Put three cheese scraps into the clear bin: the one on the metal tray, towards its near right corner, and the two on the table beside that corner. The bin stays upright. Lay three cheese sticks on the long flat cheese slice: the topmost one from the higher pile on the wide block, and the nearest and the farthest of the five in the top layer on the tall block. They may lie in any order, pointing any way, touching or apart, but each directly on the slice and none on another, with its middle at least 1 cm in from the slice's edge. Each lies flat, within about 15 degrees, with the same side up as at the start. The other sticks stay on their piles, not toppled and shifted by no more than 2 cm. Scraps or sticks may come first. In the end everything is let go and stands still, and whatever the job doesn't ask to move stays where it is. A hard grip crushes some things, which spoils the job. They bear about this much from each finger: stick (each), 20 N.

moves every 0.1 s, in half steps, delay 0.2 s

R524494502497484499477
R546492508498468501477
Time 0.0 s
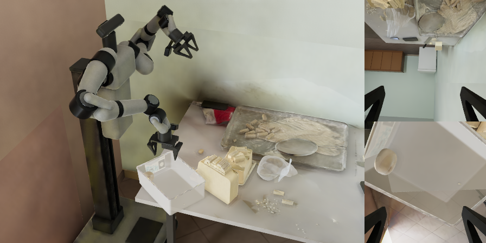C534 R482781597500600501593501464089e414693563 L517710699572563471535503594089e447727765

R557490510496460501488
R556492511496460501500
R554496512496460501500
R553496510496462501500e540494510
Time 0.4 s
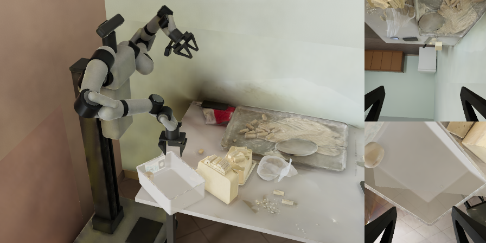C534 R492778596502600497599498484065e419693564 L517710699572563471535503594089e447727765

R557496510496462501500e542496510
R557496510496460500500
R556502511496460501500
R555504509494462502500
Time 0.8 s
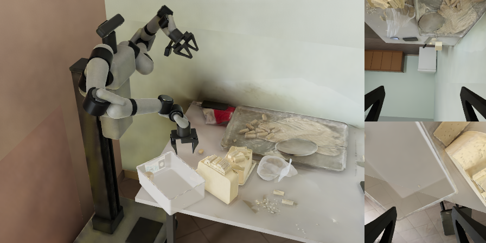C534 R504776597504600494599497512065e426692565 L517710699572563471535503594089e447727765

R557508508494462502500
R554510514496460501500
R551510511496464501500
R538514511497470503500
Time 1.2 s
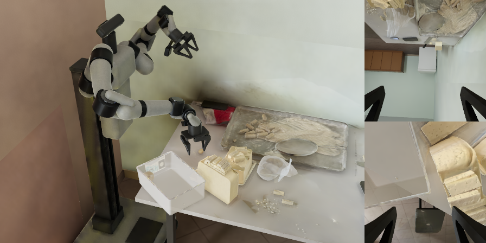C534 R517775598507599491592497539065e434695567 L517710699572563471535503594089e447727765

R530516510497476503500
R514514510499486503500
R510512509500488504500
R513512506500486504500
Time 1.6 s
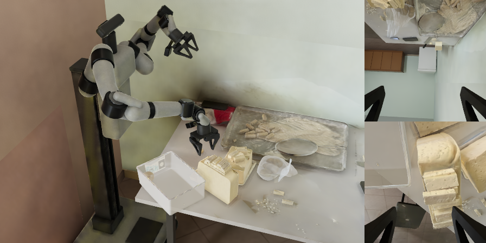C534 R525776598510599490583497555065e440698569 L517710699572563471535503594089e447727765

R515512505499488503500
R509512507499490503500
R505512509499490503500
R507510506499492503500
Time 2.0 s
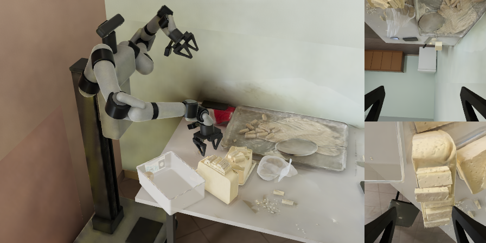C534 R529777598511599490579498561065e443699570 L517710699572563471535503594089e447727765

R508510505501492502500
R508510505501492502500
R505510507501492502500
R501510508
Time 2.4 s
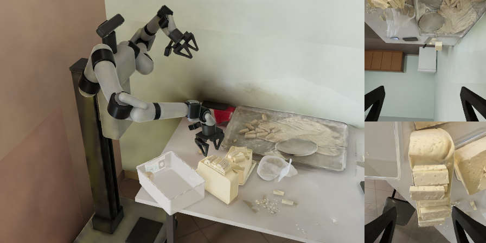C534 R531777598511599489576499565065e445700571 L517710699572563471535503594089e447727765

R499508509
R498508507
R498510507
R498508507
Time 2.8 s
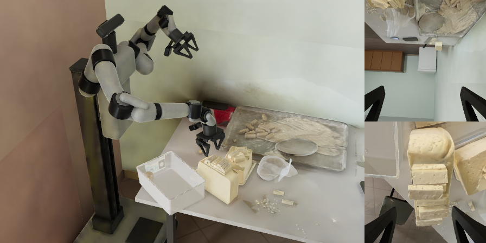C534 R531777598511599489574499567065e445700572 L517710699572563471535503594089e447727765

R498506507
R500502504
hold
hold
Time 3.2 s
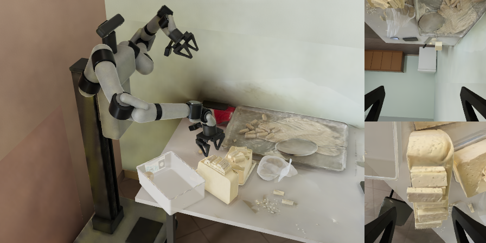C534 R531778599511599489574499567065e446701572 L517710699572563471535503594089e447727765

hold
R499516498500502500500
R501526497
R501528497499504503500
R499524498
R499516498
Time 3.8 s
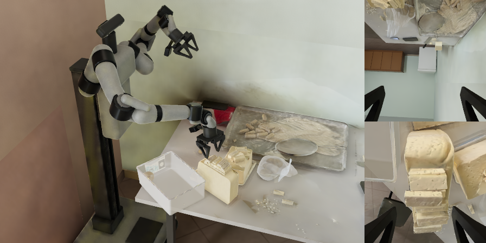C534 R532781599511599490574499567065e446702572 L517710699572563471535503594089e447727765

R499514496
R499514498
R499516498
R499516498
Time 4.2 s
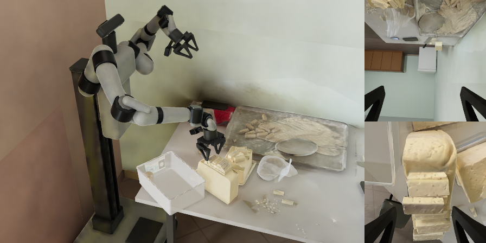C534 R532783599510599490574500567065e447704573 L517710699572563471535503594089e447727765

R499514496
R497512499
R497506499
R497504499
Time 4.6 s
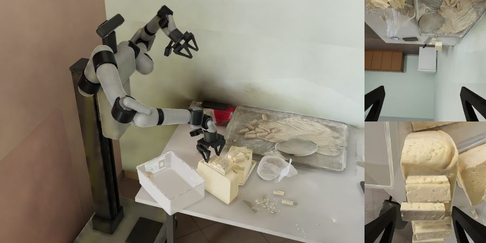C534 R532786599510599490574499567065e447705573 L517710699572563471535503594089e447727765

hold
hold
R499502498499504498495
R500502500499502498495
R499500503500500500495
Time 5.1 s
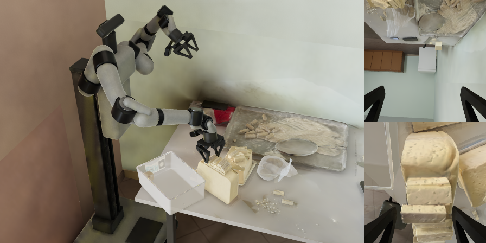C534 R532786599510599489575500566065e447705573 L517710699572563471535503594089e447727765

R499500503500500500495
R498500501500500500495
R498500501500500500495
R500500500500500500495
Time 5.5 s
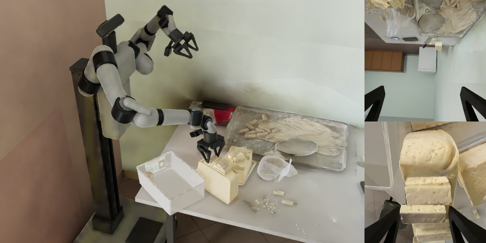C534 R532786599510599489575499566056e447705573 L517710699572563471535503594089e447727765

R500500500500500500495
R499500498500500500495
R499500498500500500495
hold
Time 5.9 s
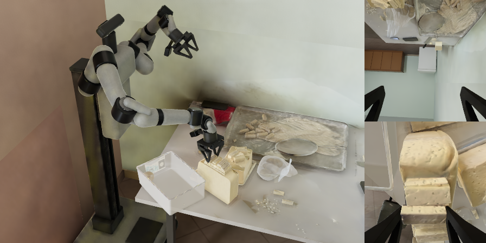C534 R532786599510599489575499566048e447705573 L517710699572563471535503594089e447727765

hold
hold
R499480503
R496460506
R494456530500512500500
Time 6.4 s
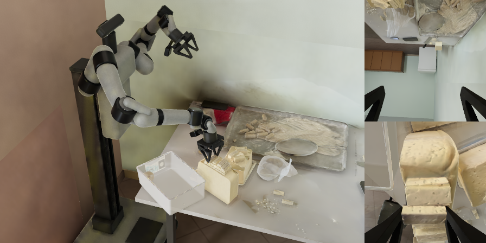C534 R532786599510599489575499566047e447705573 L517710699572563471535503594089e447727765

R494458547498522501500
R493480537499512503500
R491496533499518503500
R489504532499532503500
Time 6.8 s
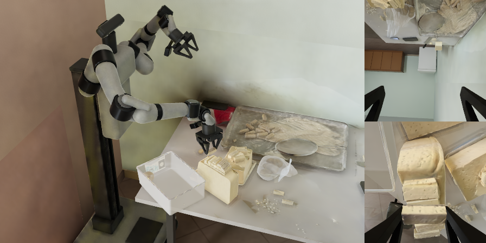C534 R531780606510599489580498560047e447703572 L517710699572563471535503594089e447727765

R484506547499534503500
R485506557501534502500
R484510553501534502500
R482516549501534502500
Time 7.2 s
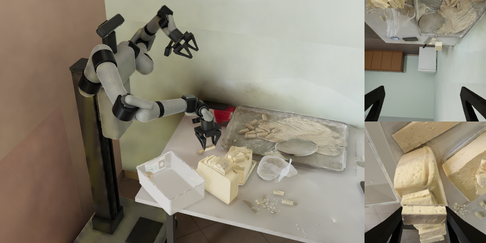C534 R529780611508599487590498543047e448703574 L517710699572563471535503594089e447727765

R483524545501534504500
R487528544501534504500e534514532
R491546531501526502500e529520532
R496562523500516500500
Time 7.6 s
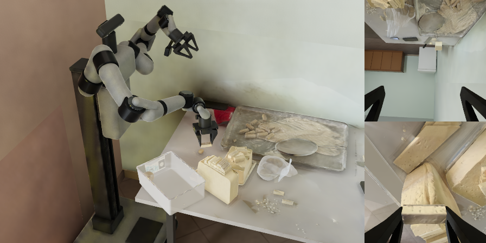C534 R526783620505599486598498518047e453708578 L517710699572563471535503594089e447727765

R502560516500514500500
R495570510500512500500
R500572506500510500500
R500574500500510500500
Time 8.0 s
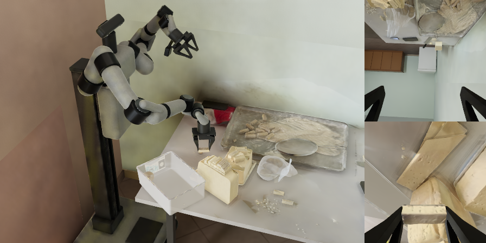C534 R524796625501599486600499503047e458715584 L517710699572563471535503594089e447727765

R500546500
R501540502500506500500
R506544500499506498500
R504548500500506500500
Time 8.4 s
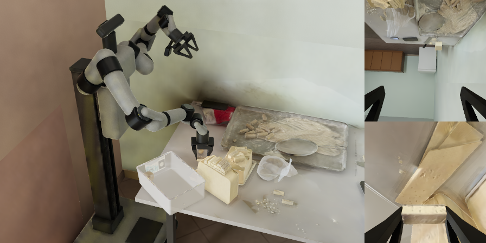C534 R523808625500599486600500497047e458723587 L517710699572563471535503594089e447727765

R501540502501506502500
R509526501501506497500
R511514502
R507514502
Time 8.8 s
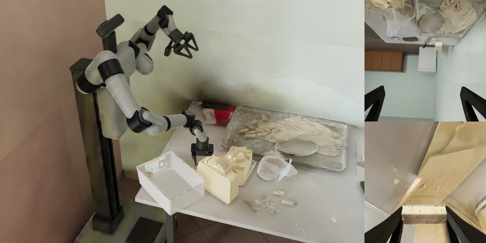C534 R523817624499599486600500493047e458728590 L517710699572563471535503594089e447727765

R507512502
R507512502
R509510501
R509510501
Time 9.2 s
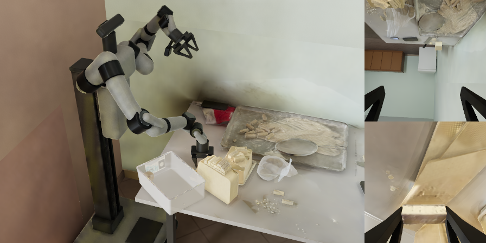C534 R523820624499599486600500492047e458731591 L517710699572563471535503594089e447727765

R509508501
R508508503
R509506501
R509502501
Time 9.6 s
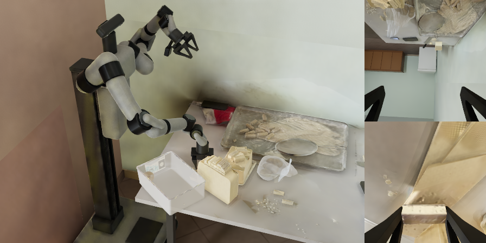C534 R523823624499599486600500492047e458732592 L517710699572563471535503594089e447727765

R506502500
R506502500
R506502500
R504502500
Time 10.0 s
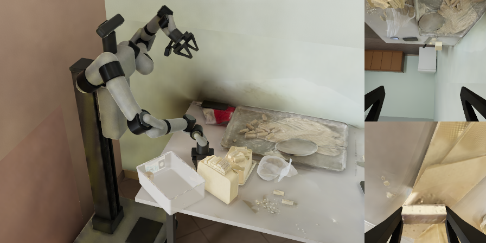C534 R524823624499599486600500492047e458732592 L517710699572563471535503594089e447727765

R504502500
R504502500
hold
R504502500500500500520
R504502500500500500520
R502500499500500500512
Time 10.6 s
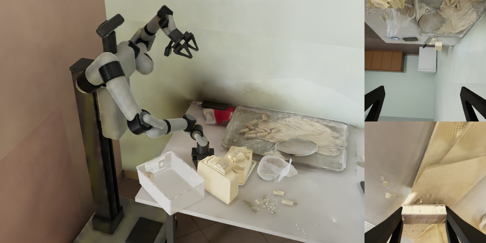C534 R524823624499599486600499492051e459732592 L517710699572563471535503594089e447727765

hold
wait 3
R500472500
R500444500
R502412499500488500500
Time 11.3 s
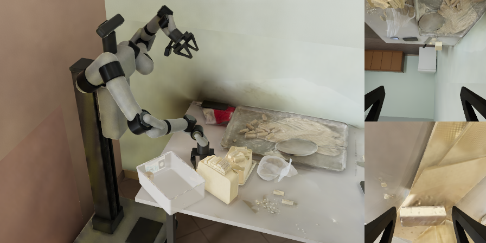C534 R524824625500599486600499492065e459733592 L517710699572563471535503594089e447727765

R500398494499476503500
R499394492500472504500
R502394489501472502500
R509398473501470502500
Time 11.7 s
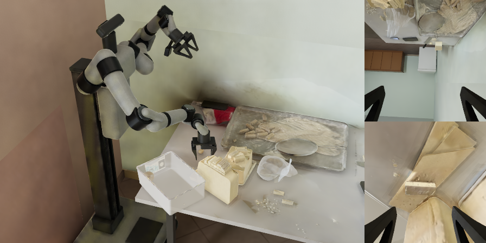C534 R525806626502599488600498504065e458722586 L517710699572563471535503594089e447727765

R518402457501470504500
R531414435501470502500
R533428423501468502500
R528458421500474504500
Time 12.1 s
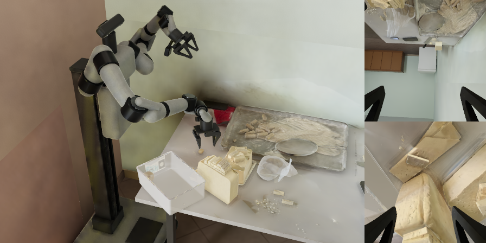C534 R529786622504599491596498528065e455708580 L517710699572563471535503594089e447727765

R527480419498480505500
R521490436500480504500
R522496440501482502500
R527502436501482502500
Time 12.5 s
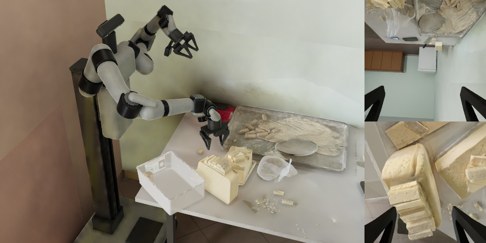C534 R536778609506600492589499546065e452702576 L517710699572563471535503594089e447727765

R528508438501484502500
R516508468503490501500
R515504484502490499500
R517502478502488499500
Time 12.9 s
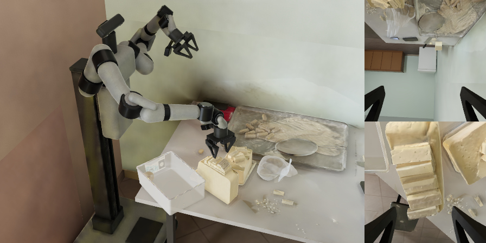C534 R541777594505600493582501557065e453703577 L517710699572563471535503594089e447727765

R517502472500492500500
R513504478500494500500
R511504489502494499500
R510502492502494499500
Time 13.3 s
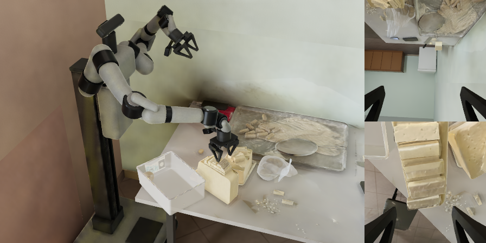C534 R543777590505600493578500562065e456704578 L517710699572563471535503594089e447727765

R507502491
R506502493
R507502495500496500500
R506500493
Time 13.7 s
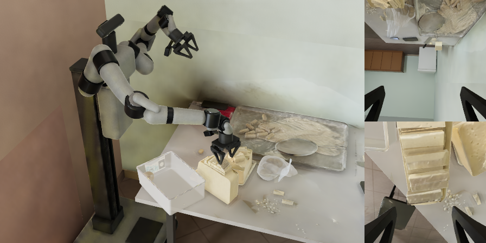C534 R545778587505600494576500565065e458705580 L517710699572563471535503594089e447727765

R506500493502496499500
R505502496
R504502500
R501502504
